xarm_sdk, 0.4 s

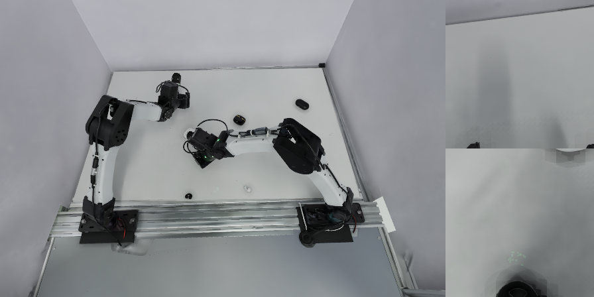R 249 76 16, 30 37 -88, 66 -74 -9, 26. L 564 177 49, 84 -14 -53, -18 -98 -3, 73. Camera -197 -12 876, 49 0 -87, -3 -100 -2
right.set_servo_cartesian([248.7, 76.1, 16.4, -174.3, -28.1, 39.1])
right.set_gripper_position(234)
left.set_servo_cartesian([563.6, 177.5, 48.9, -176.3, -58.2, -13.6])
left.set_gripper_position(655)

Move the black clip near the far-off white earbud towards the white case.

right.set_servo_cartesian([257.6, 85.4, 16.7, -174.4, -30.6, 38.0])
right.set_gripper_position(189)
left.set_servo_cartesian([569.0, 183.3, 40.5, -176.6, -57.7, -12.8])
left.set_gripper_position(654)
